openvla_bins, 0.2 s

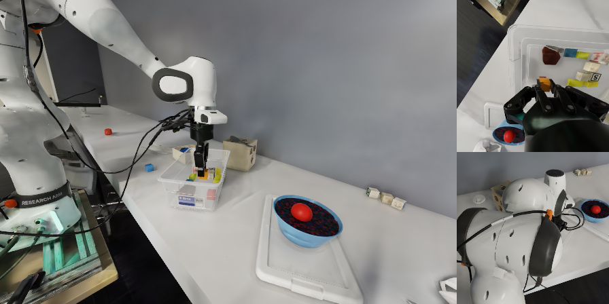R -90 66 596, -4 96 28, 3 -28 96, 29. Camera 370, 5 -95 -32

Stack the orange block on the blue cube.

110 103 135 127 115 124 0
